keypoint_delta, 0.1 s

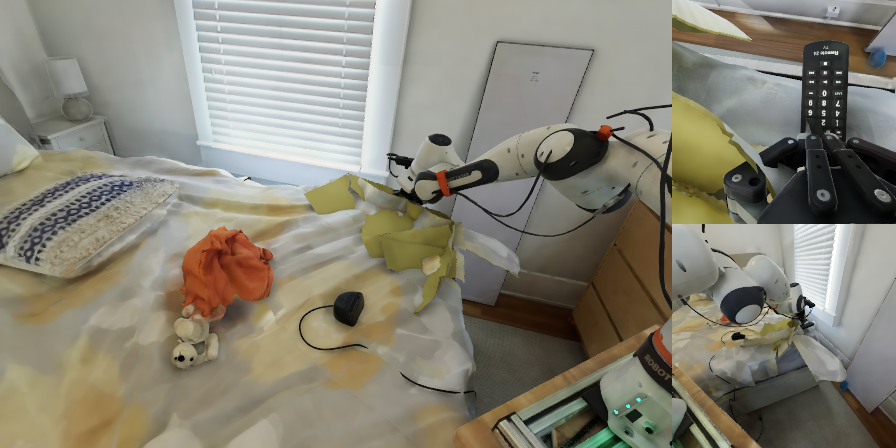R 276 680 1125, -13 93 36, 98 17 -8, 0. Camera 712, 2 56 83, 100 -4 0

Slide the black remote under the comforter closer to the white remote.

R503504496503506489512506488
